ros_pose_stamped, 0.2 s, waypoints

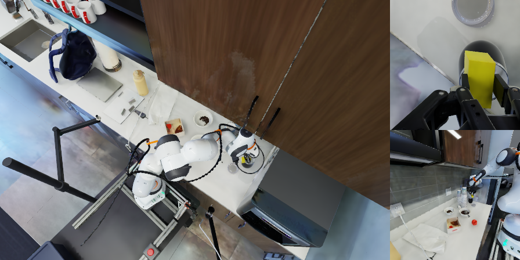R 547 -319 171, 7 -18 -98, 61 79 -10, 30. Camera -59 -449 1602, 32 32 -89, 71 -70 0
pose: {position: {x: 0.5470, y: -0.3191, z: 0.1710}, orientation: {x: 0.316, y: 0.944, z: -0.073, w: 0.062}}
gripper: {position: 0.0297}

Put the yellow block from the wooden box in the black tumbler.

pose: {position: {x: 0.5817, y: -0.3299, z: 0.1726}, orientation: {x: 0.354, y: 0.930, z: -0.032, w: 0.092}}
gripper: {position: 0.0004}
